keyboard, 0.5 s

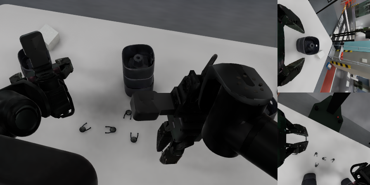R 53 846 414, -30 95 -5, -17 0 99, 20. L -268 880 684, -35 58 74, 90 -1 43, 94. Camera 951, 0 83 56, 100 0 0

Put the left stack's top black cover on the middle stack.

R> x20 L> a11 f18 w23 x40
